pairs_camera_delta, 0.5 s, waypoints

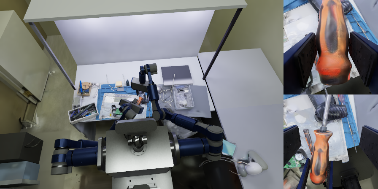R 8 3 1270, 2 49 87, 95 27 -17, 73. L -38 83 1274, 24 2 97, 89 39 -23, 38. Camera 1258, -1 -50 -86

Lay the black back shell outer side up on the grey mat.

R: position x=-3 y=-20 z=+33 rotation rx=+1.4 ry=-6.8 rz=-11.9 grip=+1 | L: position x=-81 y=+0 z=-4 rotation rx=+0.0 ry=+2.5 rz=+3.5 grip=-34
